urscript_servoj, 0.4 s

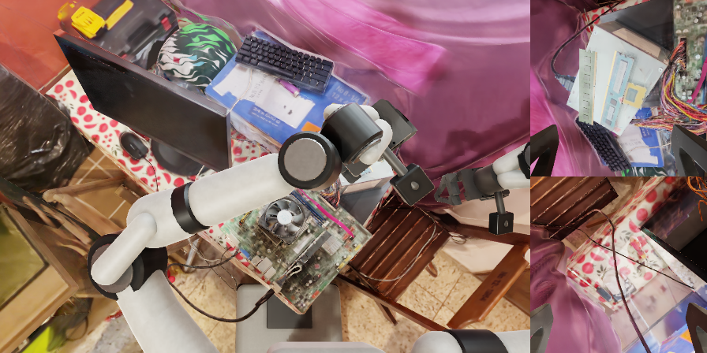R joints -54 77 -38 -101 -87 -89 6, 364 -332 370, -3 23 -97, -19 95 23, 89. L joints -90 36 -39 -115 8 20 -96, 369 -68 625, 17 -24 -96, -58 76 -30, 75. Camera 138 97 1198, 30 1 -95, 1 -100 -1
servoj([-0.9441, 1.3496, -0.6554, -1.7633, -1.5129, -1.5552, 0.0975]) # right
rq_move(2) # right
servoj([-1.5694, 0.6200, -0.6815, -2.0135, 0.1317, 0.3461, -1.6829]) # left
rq_move(41) # left

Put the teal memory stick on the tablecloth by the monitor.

servoj([-1.5721, 0.4617, -0.8343, -1.8205, 0.0728, 0.1561, -1.7341]) # left
rq_move(132) # left
